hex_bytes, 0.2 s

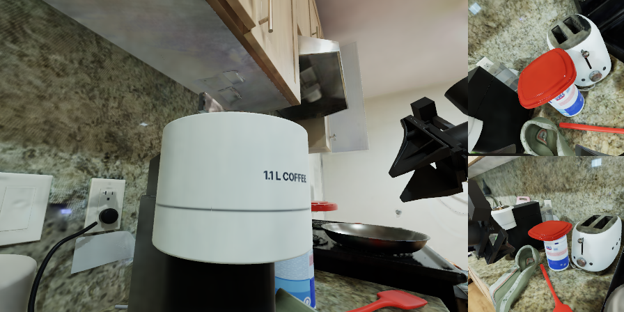R 302 -17 339, -77 38 52, 64 54 55, 74. Camera 243, 0 -19 98, 100 -2 0

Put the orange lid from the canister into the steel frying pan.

81580E88589F8979B8000
